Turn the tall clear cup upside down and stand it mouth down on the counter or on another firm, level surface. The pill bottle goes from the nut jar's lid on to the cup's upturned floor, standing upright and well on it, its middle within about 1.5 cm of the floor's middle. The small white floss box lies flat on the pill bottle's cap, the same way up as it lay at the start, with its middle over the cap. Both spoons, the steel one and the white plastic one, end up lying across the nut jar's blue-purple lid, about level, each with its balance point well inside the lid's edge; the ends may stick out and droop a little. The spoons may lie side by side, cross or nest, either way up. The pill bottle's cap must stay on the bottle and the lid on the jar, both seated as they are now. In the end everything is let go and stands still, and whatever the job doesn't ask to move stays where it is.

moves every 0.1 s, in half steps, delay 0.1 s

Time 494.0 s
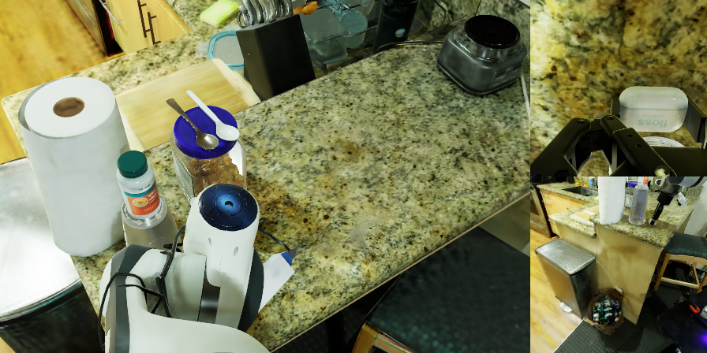C552 R477708352481597517435500424059e500592235

R508378482499492499490
R514350474499490499490
R517334468499488496490
R520330466499488496490
R517332468499486496490
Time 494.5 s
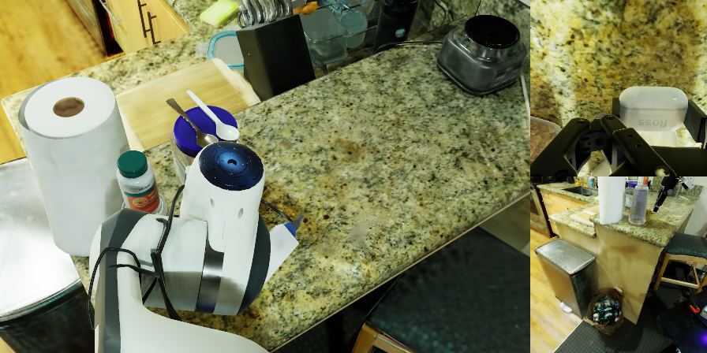C552 R477684351479596516439500421059e501589227

R514338471499486496490
R511342479497486494490
R506344486497488494490
R497346497497488494490
R493348507497488494490
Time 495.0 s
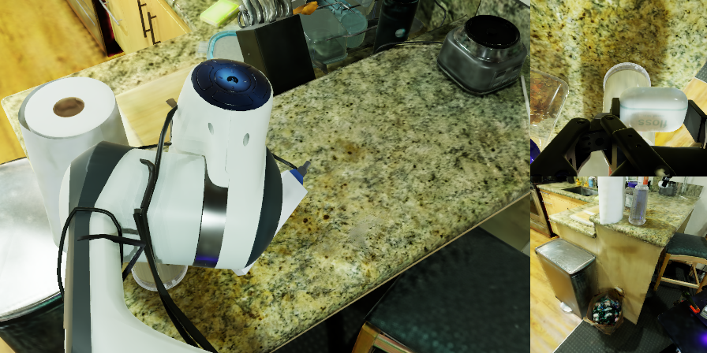C552 R476654348477596515446500416059e502587220

R478354523497488494490
R463362539497486494490
R447398558496488496490
R441432572495490494490
R441460578495492494490
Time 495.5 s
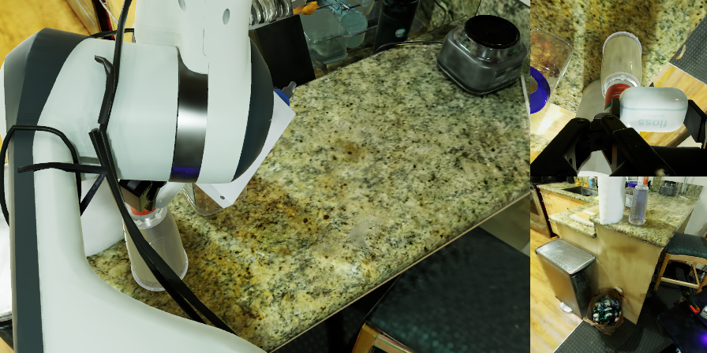C552 R468629352475596514454501411059e501589226

R458480564495498494490
R463498560496500493490
R469506549496500493490
R471510542496502493490
R473510535497502494490
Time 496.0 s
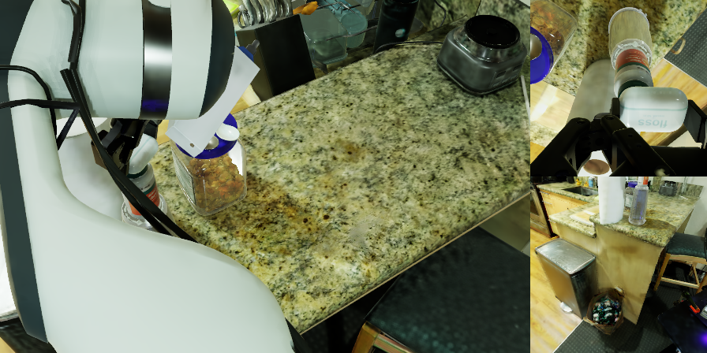C552 R460629362475596511458500409059e499594240

R485514525497504494490
R494516514497504494490
R501516507499506493490
R504514504499506493490
R503516503500506494490
